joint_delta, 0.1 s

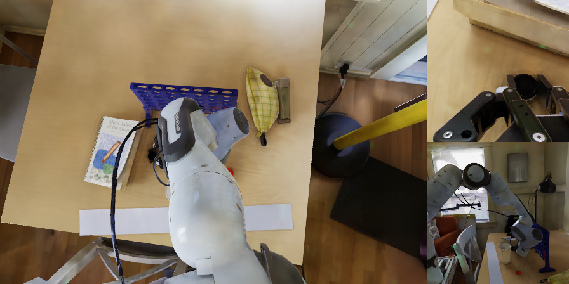R joints 9 43 -3 -109 68 124 34, 546 217 14, -12 73 -67, 99 16 0, 30. Camera 420 41 968, 16 -1 -99, -6 -100 0

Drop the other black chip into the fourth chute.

R505487498492491505505471
